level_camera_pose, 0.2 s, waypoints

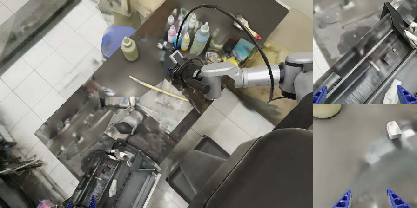R 43 806 363, -52 64 57, 72 -3 70, 43. L -300 683 -223, -18 79 58, 96 0 30, 82. Camera 867, -4 98 20, 100 4 0
R511702341448564557572497570043 L425671194482579558596500530082

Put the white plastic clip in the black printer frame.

R505701355461569561580492560045 L418663197476576561593500536103
